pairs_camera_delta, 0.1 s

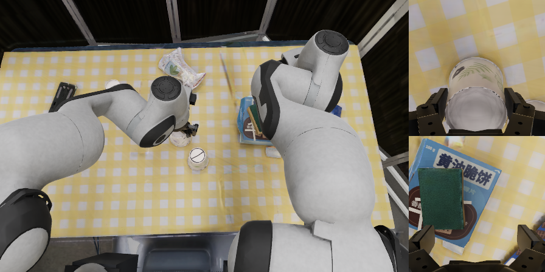R 256 -96 908, 0 29 96, 94 -31 9, 85. L -85 -15 991, 0 29 96, 97 24 -8, 57. Camera 1012, 0 -29 -96

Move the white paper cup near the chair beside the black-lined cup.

R: position x=+0 y=+0 z=+0 rotation rx=+0.0 ry=+0.0 rz=+0.0 grip=+1 | L: position x=+1 y=-2 z=-1 rotation rx=+0.3 ry=-0.2 rz=+0.2 grip=-1
